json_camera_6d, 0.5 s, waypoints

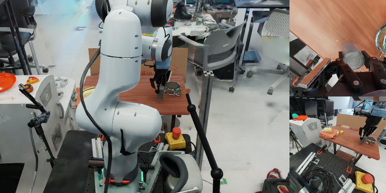R 80 -37 1324, -1 80 60, 69 -44 58, 43. Camera 845, 0 -80 -60
{"arm": {"position": [0.080, -0.037, 1.324], "rotation": [-0.728, -0.418, 0.543, 0.685, -0.435, 0.584], "gripper": 0.043}}

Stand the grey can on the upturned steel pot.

{"arm": {"position": [0.131, -0.109, 1.356], "rotation": [-0.730, -0.410, 0.546, 0.683, -0.435, 0.587], "gripper": 0.004}}
